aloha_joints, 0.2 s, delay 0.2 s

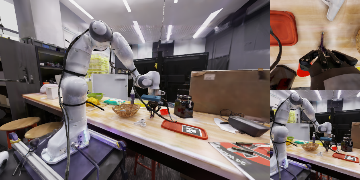R joints -20 14 -23 -132 10 144 -46, 382 -363 9, 0 0 -100, 8 100 0, 16. Camera -294 -534 306, 89 44 -13, 44 -90 1
[-0.348, 0.237, -0.407, -2.303, 0.179, 2.514, -0.810, 0.17]

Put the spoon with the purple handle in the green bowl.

[-0.342, 0.208, -0.416, -2.297, 0.153, 2.480, -0.791, 0.01]
